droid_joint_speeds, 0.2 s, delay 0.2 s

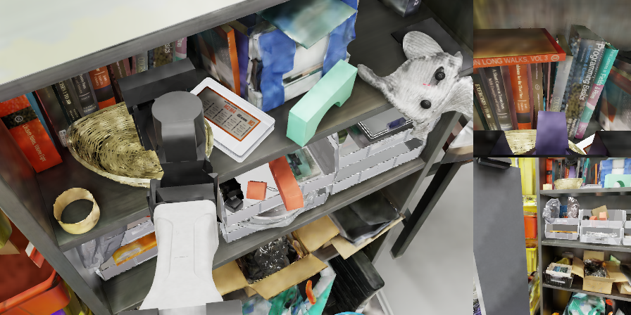R joints 12 125 88 25 -17 -3, 604 180 515, 85 48 -19, 49 -87 0, 27. Camera 146 0 1134, 53 6 -85, 11 -99 0

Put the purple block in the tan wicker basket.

[0.07, 0.02, -0.01, 0.04, 0.01, 0.02, 1.00]
